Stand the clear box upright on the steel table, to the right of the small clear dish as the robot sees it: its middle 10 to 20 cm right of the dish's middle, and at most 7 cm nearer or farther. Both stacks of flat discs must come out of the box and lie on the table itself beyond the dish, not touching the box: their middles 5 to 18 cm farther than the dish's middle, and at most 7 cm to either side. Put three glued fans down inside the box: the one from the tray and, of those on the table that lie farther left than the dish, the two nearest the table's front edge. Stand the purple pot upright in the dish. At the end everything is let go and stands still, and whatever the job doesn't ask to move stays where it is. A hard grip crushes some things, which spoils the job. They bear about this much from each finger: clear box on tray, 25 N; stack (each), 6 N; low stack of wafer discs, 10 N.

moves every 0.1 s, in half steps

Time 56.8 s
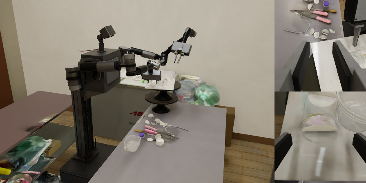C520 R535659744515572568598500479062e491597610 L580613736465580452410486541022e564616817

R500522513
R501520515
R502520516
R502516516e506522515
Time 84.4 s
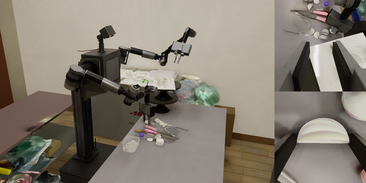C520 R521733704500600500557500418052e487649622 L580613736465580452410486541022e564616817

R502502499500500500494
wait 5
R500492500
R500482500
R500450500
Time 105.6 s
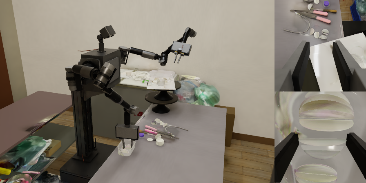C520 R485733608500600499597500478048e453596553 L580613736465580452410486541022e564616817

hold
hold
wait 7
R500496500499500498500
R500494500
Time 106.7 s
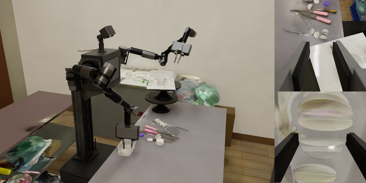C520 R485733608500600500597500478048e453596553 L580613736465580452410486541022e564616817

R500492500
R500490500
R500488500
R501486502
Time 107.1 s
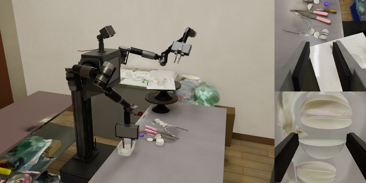C520 R485731609500600499598500478048e453595553 L580613736465580452410486541022e564616817

R500492500
hold
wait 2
R503502501
R500506500
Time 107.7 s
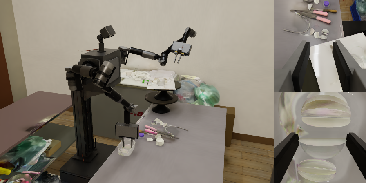C520 R485730609500600499597500478048e452594553 L580613736465580452410486541022e564616817

R500506500502500499509
R500502500502500499509
hold
hold
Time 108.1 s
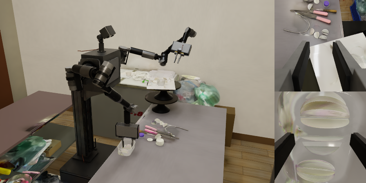C520 R485730609500600500598500478056e452594553 L580613736465580452410486541022e564616817

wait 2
R503498508
R506498515500504500500
R508498516
R507500514
R507502512
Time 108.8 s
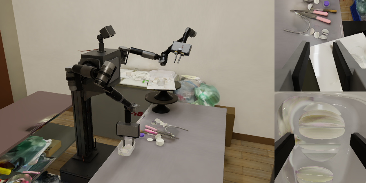C520 R487730612501600500597499476056e454595554 L580613736465580452410486541022e564616817

R504502511
R504502511
R503502508
R501506502
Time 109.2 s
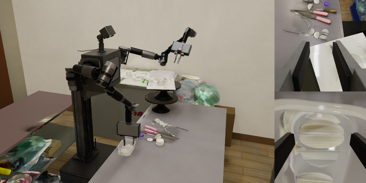C520 R487731613501600500597500476056e456595555 L580613736465580452410486541022e564616817

R500508500
R500508500
R500504500
R500504500
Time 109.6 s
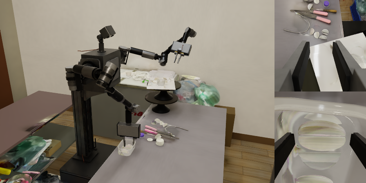C520 R487732613501600500597500476056e456596555 L580613736465580452410486541022e564616817

R500506500
R500504500
R500502500500502500490
R500500500500502500490
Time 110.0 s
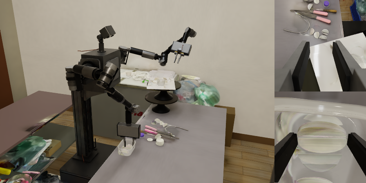C520 R487733613501600500597499475050e456596555 L580613736465580452410486541022e564616817

R500500500500500500495
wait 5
R500498500
R500494500
R500492500e502486506
R500490500e502486506
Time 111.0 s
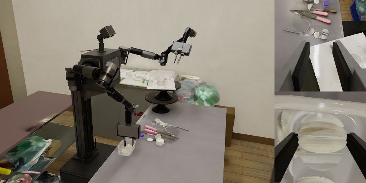C520 R487732613500600500597500475048e456596555 L580613736465580452410486541022e564616817

R502488499
R500488500
R500492500
hold
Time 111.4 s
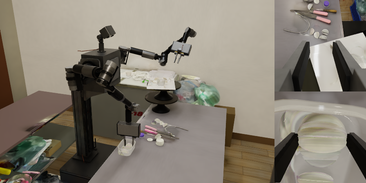C520 R487731613500600500597500475048e456594556 L580613736465580452410486541022e564616817

hold
hold
R500504500
R500506500
R500506500
R500506500
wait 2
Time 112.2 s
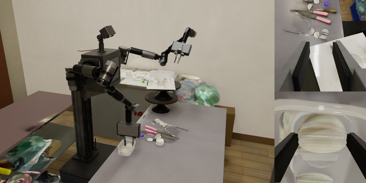C520 R487731613501600500597500475048e456594556 L580613736465580452410486541022e564616817

R500500500500500500509
R500500500500500500509
hold
hold
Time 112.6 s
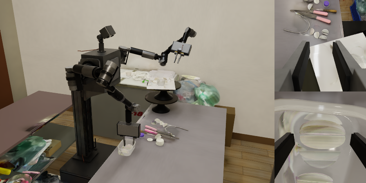C520 R487731613501600500597500476057e456594556 L580613736465580452410486541022e564616817

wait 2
R500498500
R500494500
R498494494
R496494489
R494496489
R496496489
R496496489
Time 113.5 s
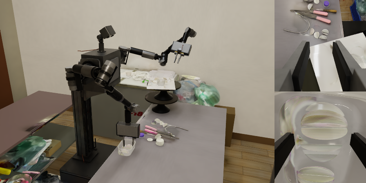C520 R486730611500600500597500476057e454594554 L580613736465580452410486541022e564616817

R497496491
R495498491
R495498493
R497498492
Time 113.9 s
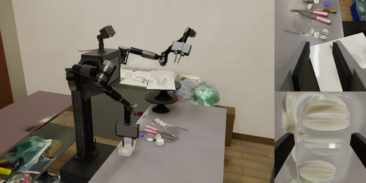C520 R485730609500600500597500476057e453593553 L580613736465580452410486541022e564616817

R498498494
R499486496
R500474500
R502482499e497480503
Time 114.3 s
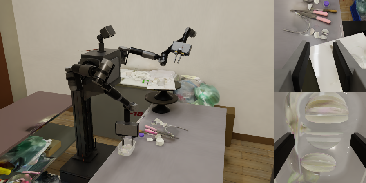C520 R485727609500600500597500475057e451591553 L580613736465580452410486541022e564616817

R500496500
hold
hold
hold
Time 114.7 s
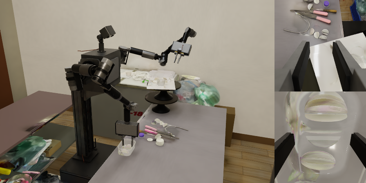C520 R485727608500600500597500475057e451590553 L580613736465580452410486541022e564616817

R501490504500508500470
R501482508498516501470
R504488518498510501489
R510494526
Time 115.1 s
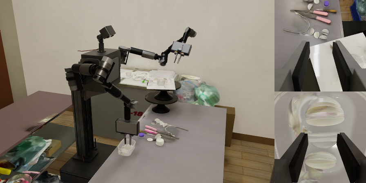C520 R486724611500600499595500469029e453589554 L580613736465580452410486541022e564616817

R508498523
R508500521
R507502525
R505502519
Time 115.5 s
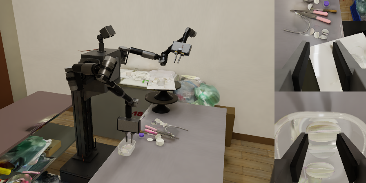C520 R487724616500600499595499469028e457589557 L580613736465580452410486541022e564616817

R504502516
R506500517
R508500521
R506500523
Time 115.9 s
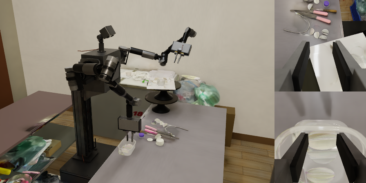C520 R489724619500600499595499469028e460589560 L580613736465580452410486541022e564616817

R507500525
R509500524
R507500525
R508500527
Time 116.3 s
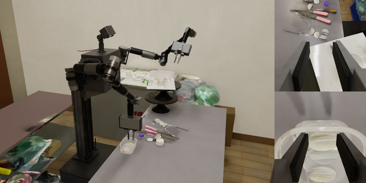C520 R490724624501600499595499469028e463590563 L580613736465580452410486541022e564616817

R507500525
R508500523
R508500521
R505500519
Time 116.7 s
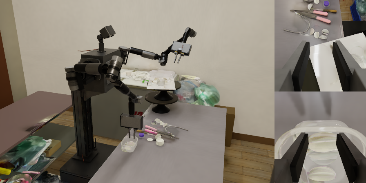C520 R492724629501600499595499469028e466590566 L580613736465580452410486541022e564616817

R500494506
R498488494
R496468484e480466492
R495450481e469454486
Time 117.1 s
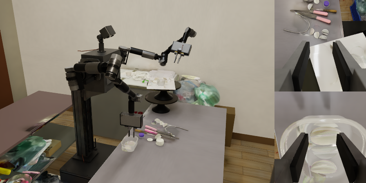C520 R491720628500600499595500469028e464587565 L580613736465580452410486541022e564616817

R493432469499500498523
R489422457500500500523
R487418447500502500526
R486418443501502497520
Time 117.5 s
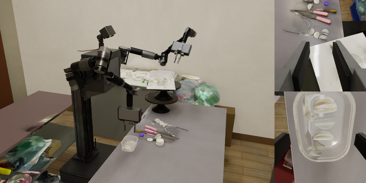C520 R488704619499600499595500469068e452577559 L580613736465580452410486541022e564616817

R492452467501502497505
R501486491
hold
hold
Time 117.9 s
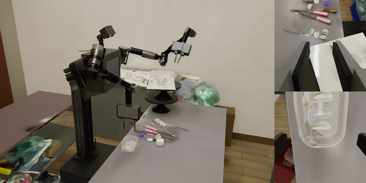C520 R488699616501600499595499468071e445574556 L580613736465580452410486541022e564616817

hold
hold
hold
hold
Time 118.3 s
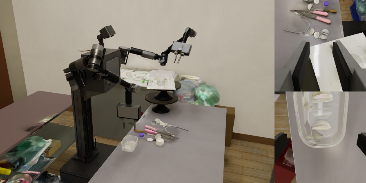C520 R488699616501600499595499468071e445574556 L580613736465580452410486541022e564616817

hold
hold
hold
hold
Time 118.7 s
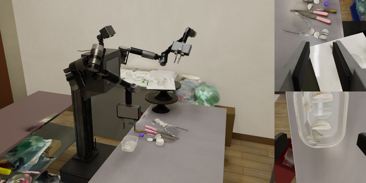C520 R488699616501600499595499468071e445574556 L580613736465580452410486541022e564616817

hold
hold
hold
hold
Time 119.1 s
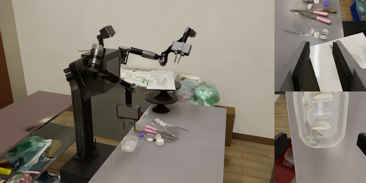C520 R488699616501600499595499468071e445574556 L580613736465580452410486541022e564616817

done
